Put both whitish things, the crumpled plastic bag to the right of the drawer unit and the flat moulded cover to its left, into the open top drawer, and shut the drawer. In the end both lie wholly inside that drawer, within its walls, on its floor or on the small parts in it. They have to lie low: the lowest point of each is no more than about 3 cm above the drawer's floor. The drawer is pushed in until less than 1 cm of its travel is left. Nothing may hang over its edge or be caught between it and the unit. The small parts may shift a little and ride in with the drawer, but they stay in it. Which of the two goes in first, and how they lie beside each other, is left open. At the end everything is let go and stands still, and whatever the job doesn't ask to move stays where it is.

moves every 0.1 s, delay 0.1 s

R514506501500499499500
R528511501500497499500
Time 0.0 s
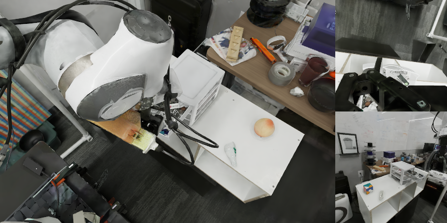C563 R473641313478598499413481546089e403537238

R534514502500496499500
R543519501500495498495
R548522501500494498495
R551525502500493497500
R542520501500493497500
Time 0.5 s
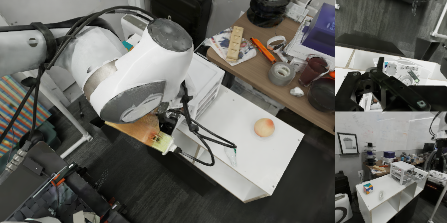C563 R483646313480598499412482543083e409537243

R542522501500492497500
R542523502500492497500
R546525502501491496500
R539521501500492497500
R540523501500492497493
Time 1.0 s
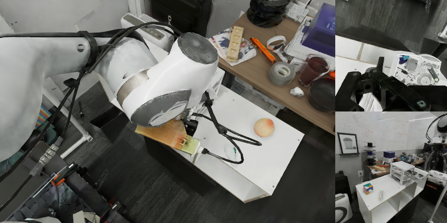C563 R497654313483599499408485536083e418539252

R541525502501491497493
R544528502501490496494
R537524502501492497500
R538526502501492497500
R539527503502491497500
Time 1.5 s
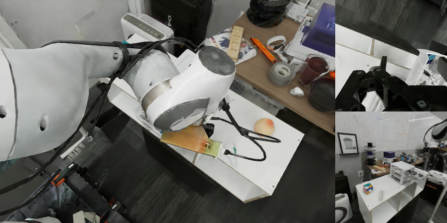C563 R509664313487599497404488527076e426543259

R543529504502490497500
R536524504502492498500
R537526504502492497494
R539527505502491497494
R542529505503490497495
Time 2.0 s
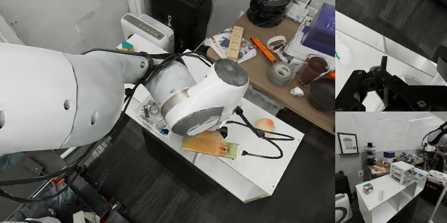C563 R521673313491600497402492517073e435548266

R535525504502492498500
R537526505502493498500
R539528506502492497500
R542529508503491497500
R535525507503493498500
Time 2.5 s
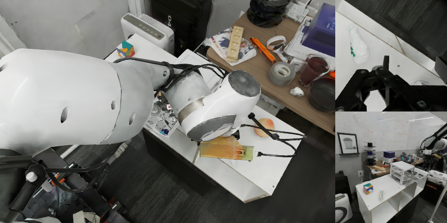C563 R533682313495600497400496508070e443556271

R537526506503493498500
R537525507503494498500
R537524507503494498500
R534522507503495498500
R526517506502496499500
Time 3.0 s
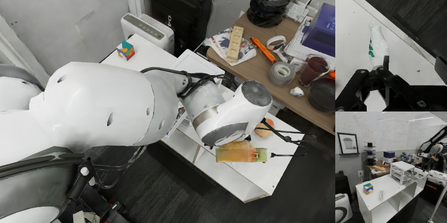C563 R545691313498600498400498501070e451564274

R522514506502496499500
R520510507502497499500
R518509506502497500500
R516508505502497500500
R514507504502497500500
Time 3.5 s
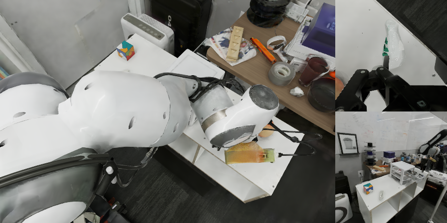C563 R552695314500600497400500498070e456570276

R512507503502498501500
R511507504502498501500
R510507504502498501500
R508505503502498501500
R505503503502498501500
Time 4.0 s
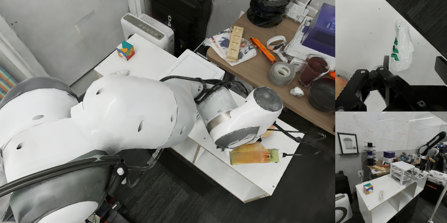C563 R556698314501600498400501497070e458573277

R503502503
R501500503
R500500502
R500500502
hold
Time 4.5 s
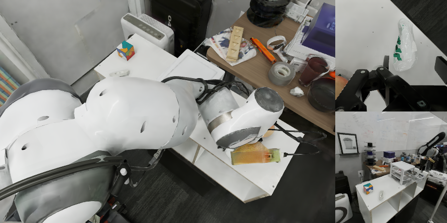C563 R557698315501600498400501496070e459574277

hold
hold
hold
hold
hold
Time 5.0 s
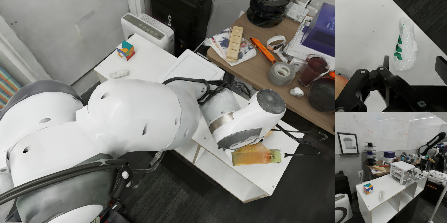C563 R557698315500600500400500495070e460575276

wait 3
R501511503500503500500
R502521506500505500500
R503529506500506500500
R504533506500506500500
R505530505500505499500
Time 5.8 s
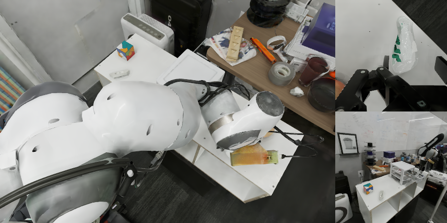C563 R556702316499600500400499496070e461577277

R506525504500504498500
R507517504500503497500
R507511503501503497500
R506506503501503497500
R505502503501503498500
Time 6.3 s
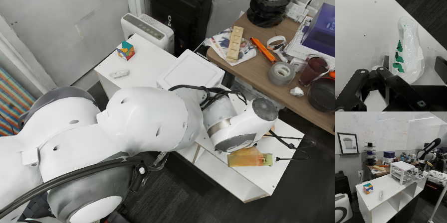C563 R556711316497600499400497498070e463583279

R505501502501503498500
R505500502501503498500
R504501502500502498500
R503501501500502498500
R503501501
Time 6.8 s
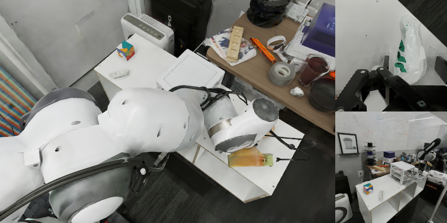C563 R557711317498600500400498499070e464583279

R502501501
hold
R500500499500500499460
R500500498499500499460
R499500498499500500460
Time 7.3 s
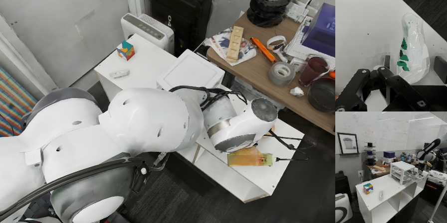C563 R558712317499600501400499501063e464584279

R499500498499500500460
R499500498499500500460
R498500498499500500460
R498500498500500500460
R498500498500500500460
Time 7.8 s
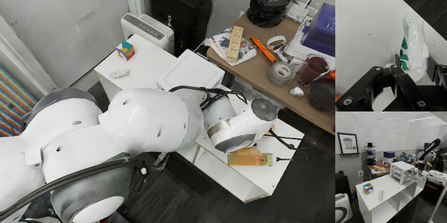C563 R558711317500600500400500501041e464583279

R498500498
R498500498
R498500498
R498500498
R495486500
R493472502
R486451507500504501490
R479431512500507501490
R469420517499511501490
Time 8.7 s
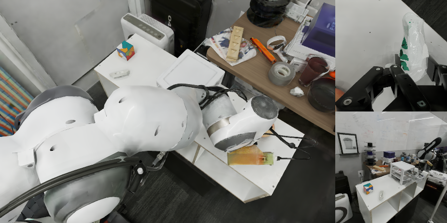C563 R557707318501600501400501503041e462580278

R472436511499509501490
R467437511499511502490
R462441510499513502490
R457437512499516502490
R450434516499518501490
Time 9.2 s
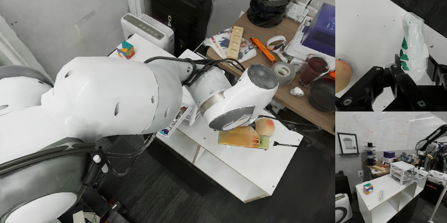C563 R549685325501600501401500517041e451566277

R445432518499519501490
R438437518499520501490
R434443518499520502490
R436459513499517502490
R440472509499515501490
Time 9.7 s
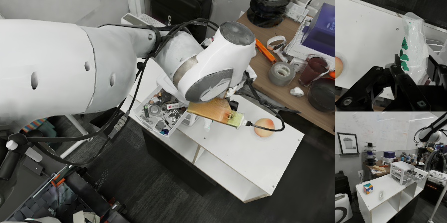C563 R530664335501600500408500539041e437553274

R445481506499513501490
R460488502500510501490
R464496501500509500490
R468502500501508499490
R470506501501507499490
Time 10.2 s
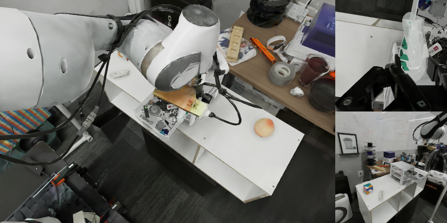C563 R512661339499600499415499552041e428547270

R472506502501506499490
R481501502501504499490
R486500502501503499490
R490499502501503499490
R491499502502503499490
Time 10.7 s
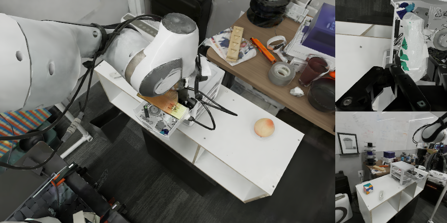C563 R503665339499600499418500557041e425545269

R492499503502502499490
R493498503
R493497503501502499490
R493497504
R494497504
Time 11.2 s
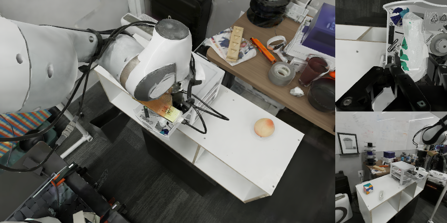C563 R500669339499600499419500559041e424545268

R496495504
R499493504
R501491503
R502490504
R502490504
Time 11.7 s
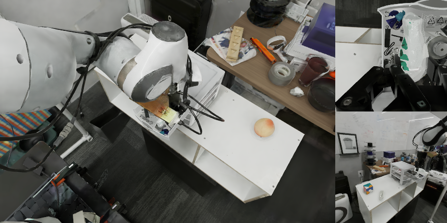C563 R498670339499600498419500559041e424545269

R502490504
R502491503
R501494502
R501497501
hold
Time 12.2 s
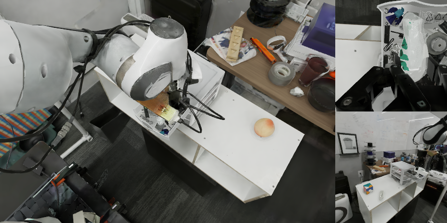C563 R498668340500600500420500559041e423544268

hold
R500502499
R501502499
R501502499
R500502499
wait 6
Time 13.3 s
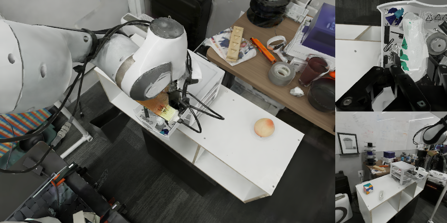C563 R498668340500600500420500560041e423544268

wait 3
R502508501
R502517501
R503524502
R503527503
R504525504
R503522505
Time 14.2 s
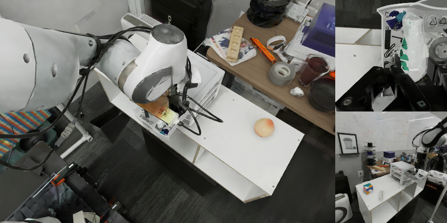C563 R498674339499600497420501559041e424546270

R502515505503501500490
R501511506503501500490
R501506506504501500514
R501503506504501500508
R501501506504500500508
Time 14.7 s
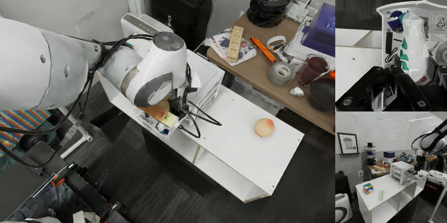C563 R499679339499600496420502560044e426548273

R500501506504500500500
R500501506504500500500
R500501505504500500500
R500502504
R499502502
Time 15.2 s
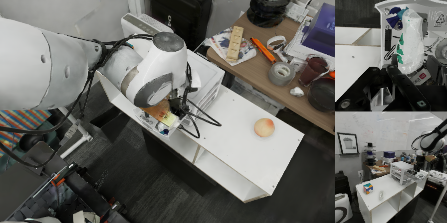C563 R499678340500600498420501560049e426548273

R499502500
hold
hold
R498486502
R495473505
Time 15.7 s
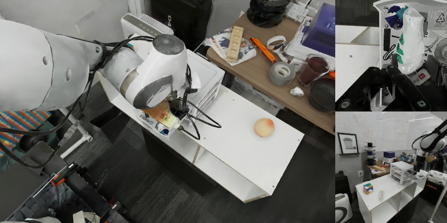C563 R499679340500600500420500560049e426547273

R486467515500502500500
R477463523499504500500
R469464528498505501500
R474473521497505500500
R474479522497506500500
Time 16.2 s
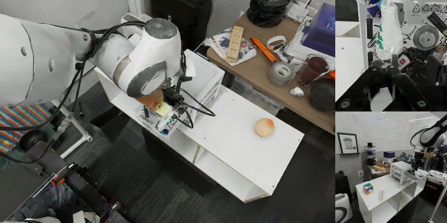C563 R494671348499600503421498561049e423546271

R475483522496508500500
R472484526496510500500
R477486520496508499500
R476488523496509499507
R476491524496510499507
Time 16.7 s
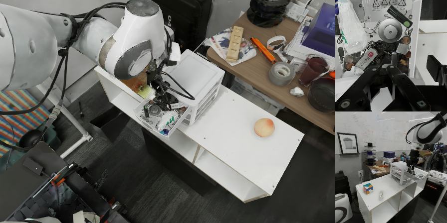C563 R484666358498600504425496566050e420545272

R473492529495512499505
R479495523495510499500
R479499526495510498500
R479503527495511498500
R476505531495513498500
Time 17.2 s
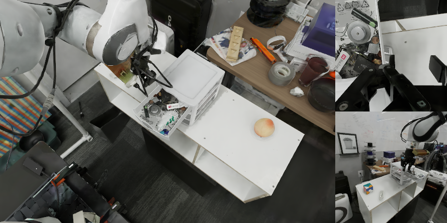C563 R474665369498600504432496573056e418546275

R481504525495510498500
R480507526495511498506
R480510527496512498506
R477513531496513498500
R482510525496510498500
